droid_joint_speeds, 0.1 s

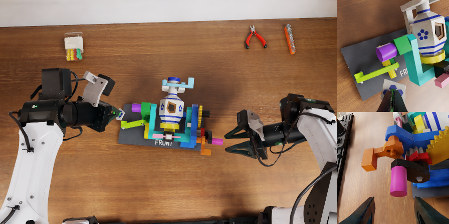R joints -11 91 55 -76 -58 -99, 226 -147 158, -2 88 -48, 96 -12 -25, 40. L joints 1 81 68 -55 36 21, 312 161 200, 30 -58 -76, -50 -77 40, 3. Camera 33 35 906, 36 -2 -93, -4 -100 1

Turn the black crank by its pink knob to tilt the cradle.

[0.00, 0.00, 0.00, 0.00, 0.00, 0.00, 0.57, -0.83, 0.11, 0.13, 0.16, -0.94, -0.85, 1.00]
